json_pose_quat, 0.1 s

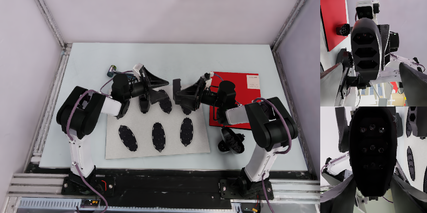R 331 -47 157, 35 93 -7, -9 -4 -99, 51. L 366 14 161, 36 -93 -1, 3 0 100, 87. Camera -160 21 945, 49 1 -87, 2 -100 0
{"right": {"position": [0.331, -0.047, 0.157], "rotation": [0.673, -0.716, 0.157, -0.100], "gripper": 0.051}, "left": {"position": [0.366, 0.014, 0.161], "rotation": [0.692, 0.698, 0.139, 0.121], "gripper": 0.087}}

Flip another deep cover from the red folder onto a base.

{"right": {"position": [0.337, -0.043, 0.179], "rotation": [0.691, -0.697, 0.135, -0.135], "gripper": 0.010}, "left": {"position": [0.368, 0.014, 0.169], "rotation": [0.695, 0.695, 0.134, 0.129]}}
